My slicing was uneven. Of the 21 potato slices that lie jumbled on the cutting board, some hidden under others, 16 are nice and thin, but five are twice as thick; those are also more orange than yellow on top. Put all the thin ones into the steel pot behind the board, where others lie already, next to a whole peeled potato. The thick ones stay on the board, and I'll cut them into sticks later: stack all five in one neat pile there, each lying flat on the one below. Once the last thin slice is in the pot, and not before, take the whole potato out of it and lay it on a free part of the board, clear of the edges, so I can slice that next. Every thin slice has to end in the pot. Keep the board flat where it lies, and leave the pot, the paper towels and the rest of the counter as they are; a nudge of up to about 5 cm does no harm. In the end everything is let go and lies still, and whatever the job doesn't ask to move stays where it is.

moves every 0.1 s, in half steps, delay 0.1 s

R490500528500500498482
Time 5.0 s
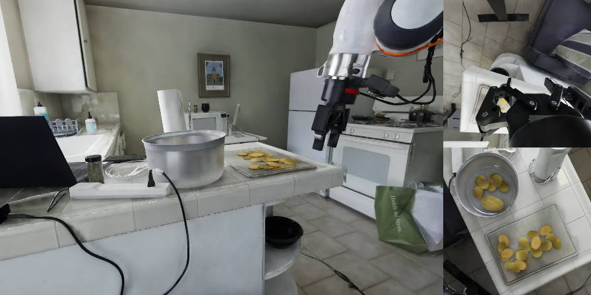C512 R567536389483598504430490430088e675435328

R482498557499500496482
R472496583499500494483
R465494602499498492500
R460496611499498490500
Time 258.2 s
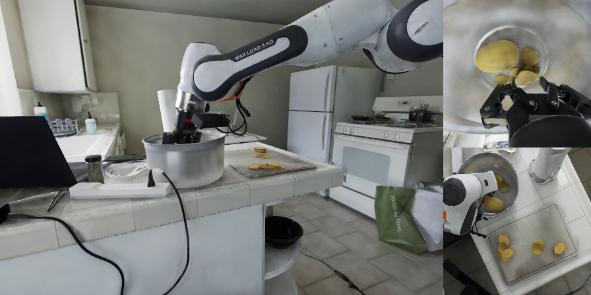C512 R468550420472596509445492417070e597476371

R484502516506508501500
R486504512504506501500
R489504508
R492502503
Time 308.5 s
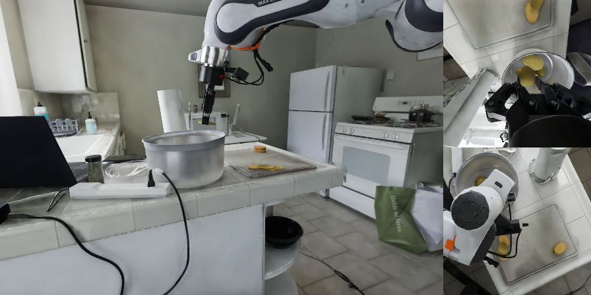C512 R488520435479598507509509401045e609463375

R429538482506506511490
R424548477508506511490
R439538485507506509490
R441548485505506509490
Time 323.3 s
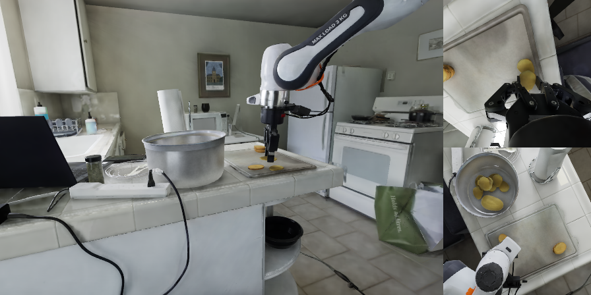C512 R542552436496600503497503400045e634442366

R494488503
R496492503
hold
hold
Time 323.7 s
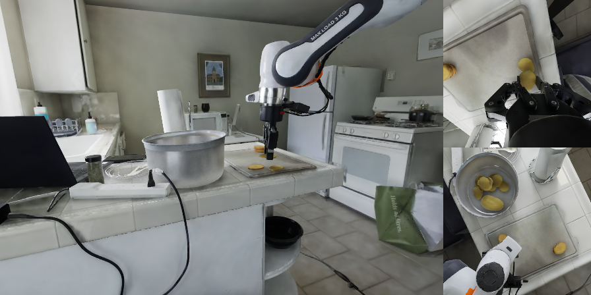C512 R541550436496600503497503400045e634442366

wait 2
R471468496503494504490
R444432492503488508490
R422402489505482509490
R411384487506480511490
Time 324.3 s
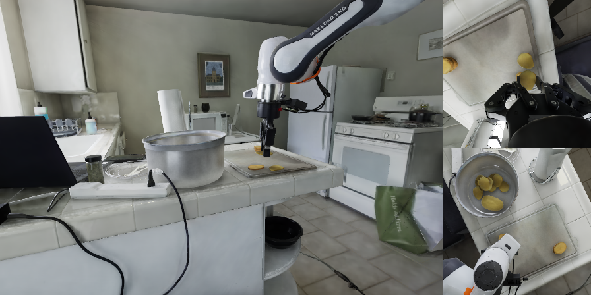C512 R537546435493600503501504400045e634442366

R403386486508480511490
R397396487508480511490
R399422489507482509490
R400446491505484507490
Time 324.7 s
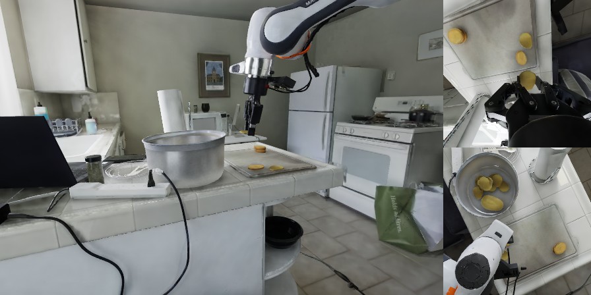C512 R523527432486599506511508401045e633442365

R400468497505486505490
R397488501505486505490
R391498502507486503490
R391502502509486503490
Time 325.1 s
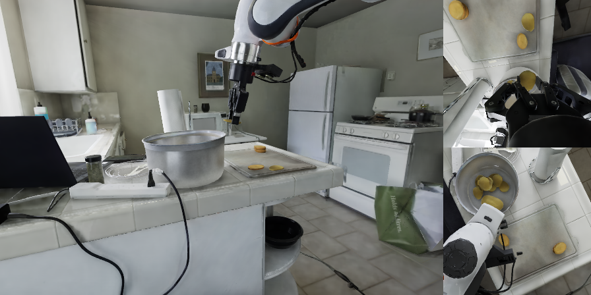C512 R508519428481598506519510402045e627446367

R389512502510488502490
R389518502513488504490
R393524502513488504490
R397538503513488504490
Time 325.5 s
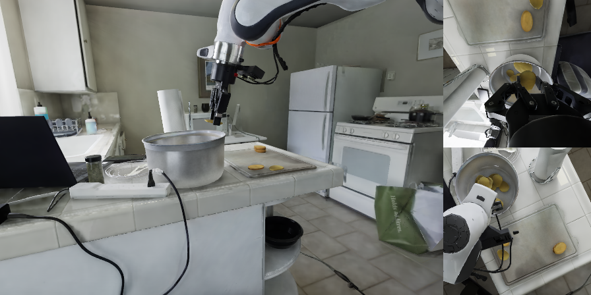C512 R496520426478597506525512404045e619451369

R398550505513488506490
R400558505513488506490
R406570506513488506490
R412578505513488506490
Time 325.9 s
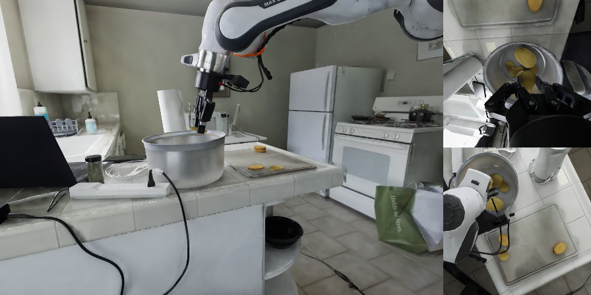C512 R484526424475597507531515406045e611459371

R420580506513490508490
R439560509513494506490
R449552508511496504490
R457544508510498502490
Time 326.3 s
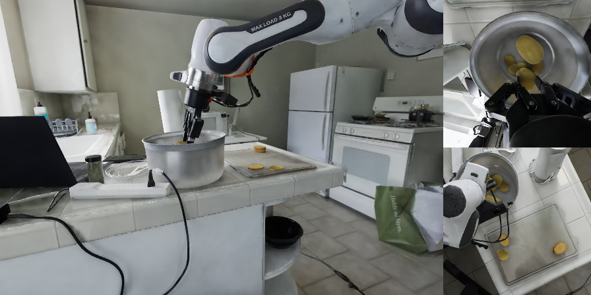C512 R475537422473596508535518408045e605466373

R459540508510498502490
R463538508510500502490
R465536507510500502490
R467532509510500502490
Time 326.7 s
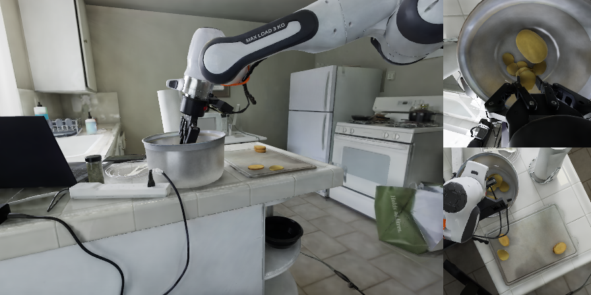C512 R472542422473596508535518408045e603470374

R469530509510500502490
R469528509510502502490
R473522510510502502490
R473522510510502502490
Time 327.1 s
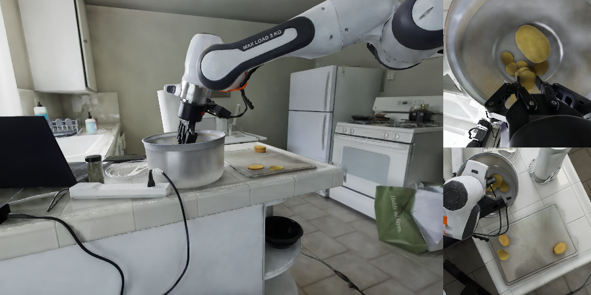C512 R470545421472596508536518408045e601472374

R473524510510502502490
R475520510510502502490
R477518509510502502514
R479514511510502502512
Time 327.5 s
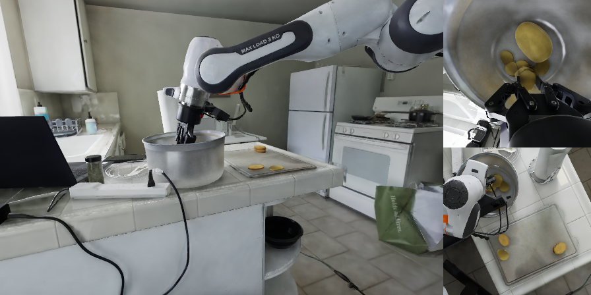C512 R469547421472596508536518408045e600473374

R481510511510502502512
R481510511510502502500
R481510511510502502500
R485510508508504501500
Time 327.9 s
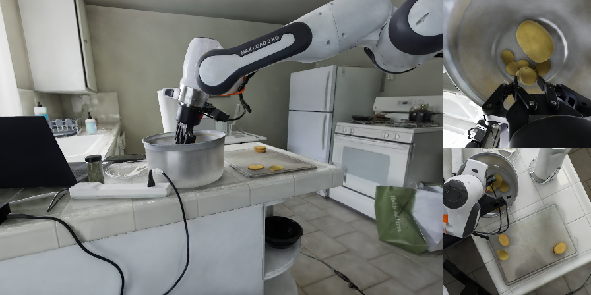C512 R469547422472595509537520409057e600474374

R488508504
R492504503
R496500503
R501498504
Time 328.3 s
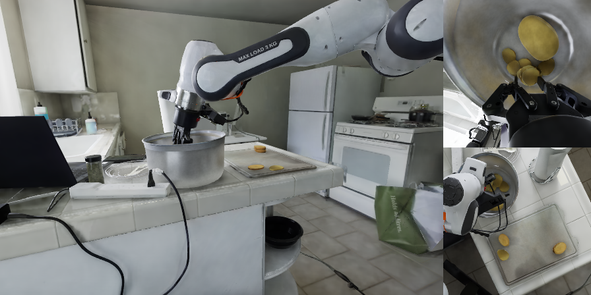C512 R467548422472595512535522409057e598476373

R505498503
R504500501
R504500499
hold
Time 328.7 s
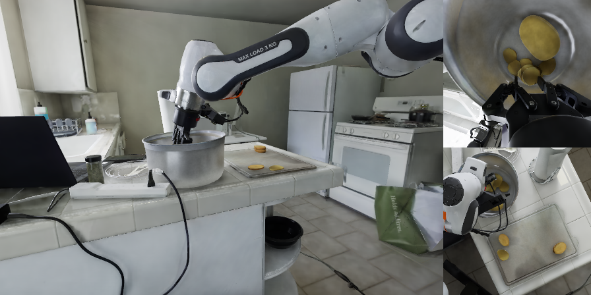C512 R467548423471595513535523409057e598476373

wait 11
R504500497
R504500497
R504500497
R504500497
R504500497
hold
hold
R523462503
R542424510
R565392515497496494500
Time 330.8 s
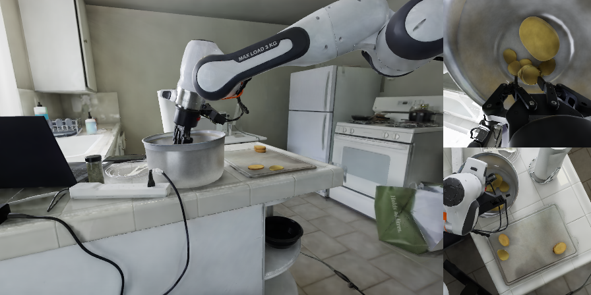C512 R467547423471595513534522409057e599475373

R581376516497494490500
R599384516494490487512
R605402515494490487512
R605438511492490489512
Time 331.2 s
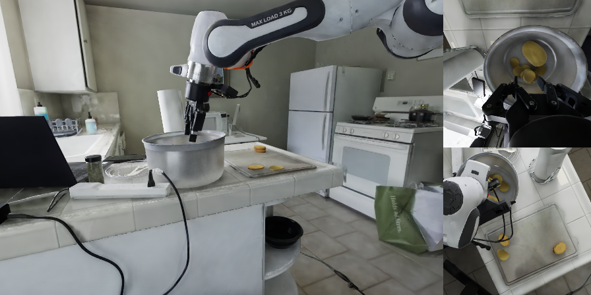C512 R479529427477597513536520409063e606465373

R598464508491490491500
R592482505491490493500
R590492505491490493500
R592496505491490493500
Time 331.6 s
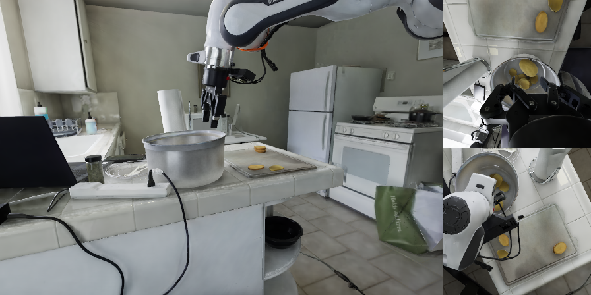C512 R496522431484598510540516410069e616455372

R590498505491490493500
R590504505491492493500
R590510507491492495500
R586514505491492495500
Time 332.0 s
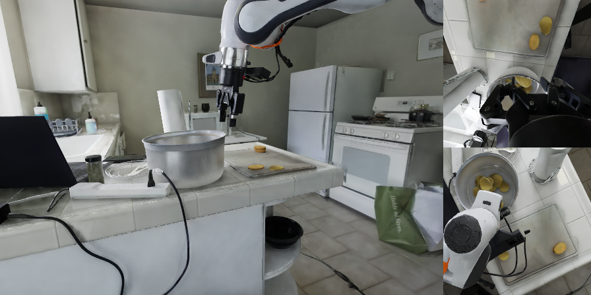C512 R509522433489599508543512411069e622450371

R580530506491492495500
R574542505491492497500
R564550507491492497500
R550562507492492499500
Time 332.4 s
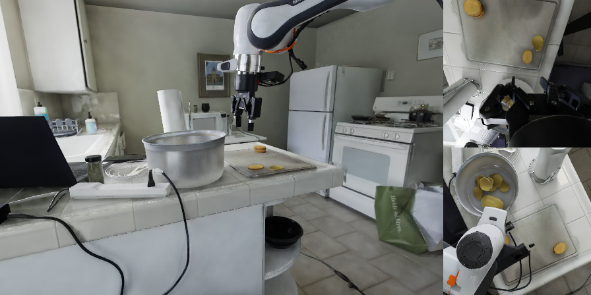C512 R524529435496600505546506412069e628446370

R536570509494492501500
R526572508494494501500
R511550506495496505500
R503542510497496505500
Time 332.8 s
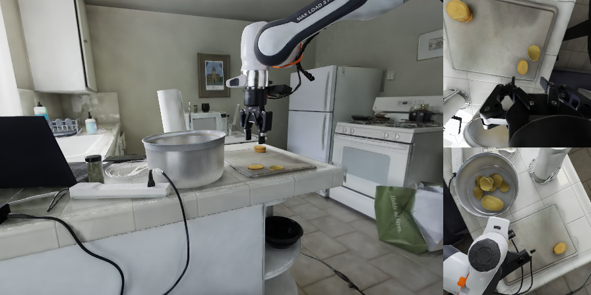C512 R531539435500600502548502412069e630446370

R496536513497494505500
R492536513497494505500
R490534516497496505500
R487532518497496507500
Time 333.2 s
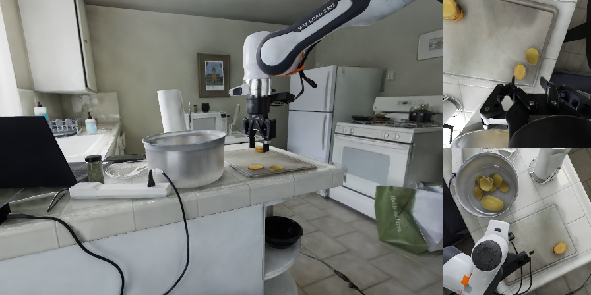C512 R533545434503600501549500413069e629446371

R485528520499496506500
R485524520499496506500
R485522520499496506500
R485516520499496508500
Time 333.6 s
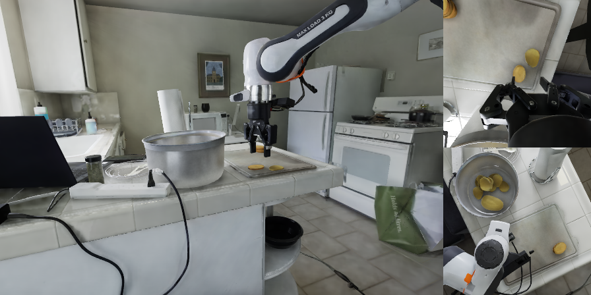C512 R534549434503600500550498413069e629447371

R485518520501498508500
R485518520501498508500
R485514520501498508500
R483510521501498506500
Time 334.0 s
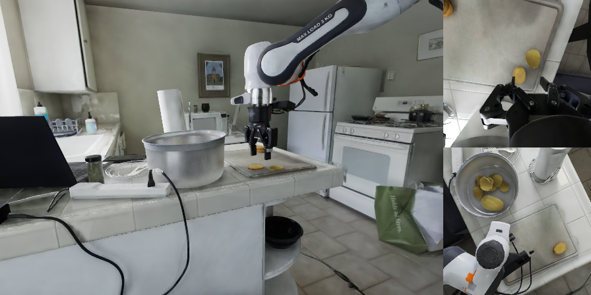C512 R535551434503600500550498413069e629447372

R483506521501498506500
R481504521501498506500
R481502521501498508500
R481502521501498508500
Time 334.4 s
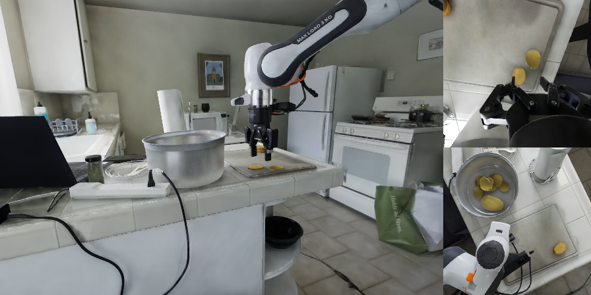C512 R535552434503600500550499413069e629447372

R484502516499498506500
R487502510
R486500504
R486498500
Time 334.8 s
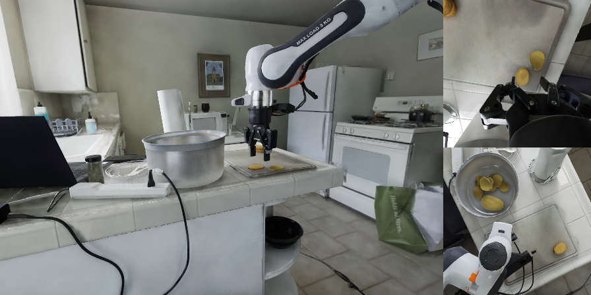C512 R534552437501600501551500414069e628447373

R490496499
R493498497
R497498496
R501500496
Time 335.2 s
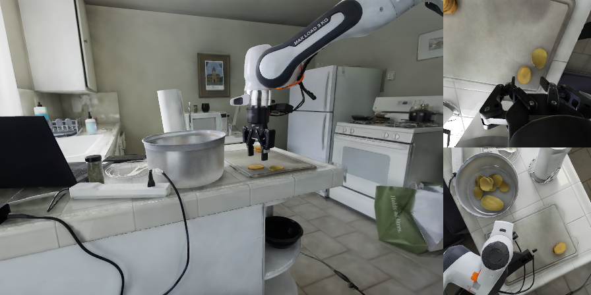C512 R532552437500600500551500414069e628448373

R504500497
R504500497
R504500499
R504500499
R504500497
R504500497
hold
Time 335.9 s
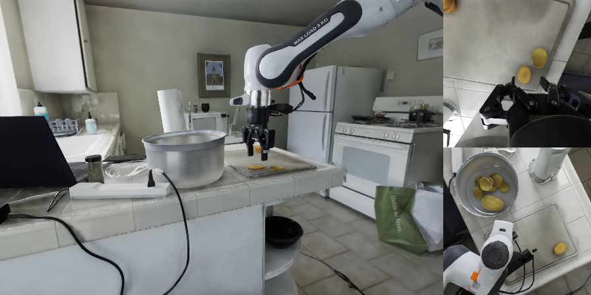C512 R532552437500600500551500414069e627448373

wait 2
R498514500500502500500
R496528503500506500500
R495538505502506500500
R493542505502506500500
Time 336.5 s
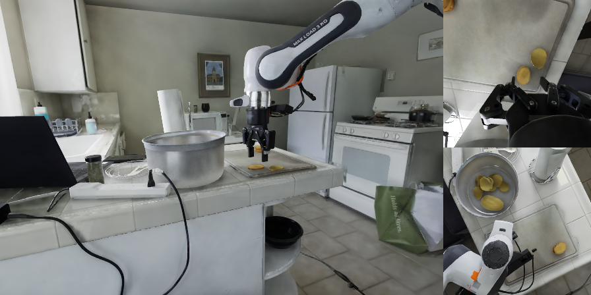C512 R533554436501600499551498414069e627449374

R489538508502506502500
R489532508504506501500
R489524510505506503500
R489518510505504503500
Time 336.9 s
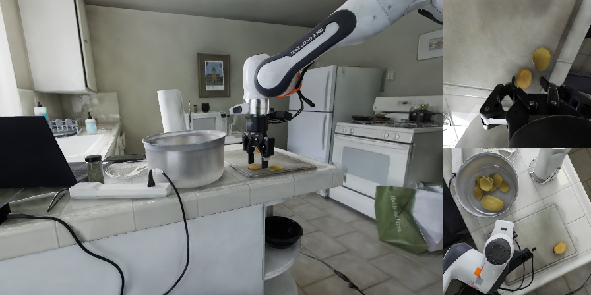C512 R532559436501600498550497414069e625450375

R491514509505504503500
R491514507504504501500
R493512507504504501500
R495512507505504503500
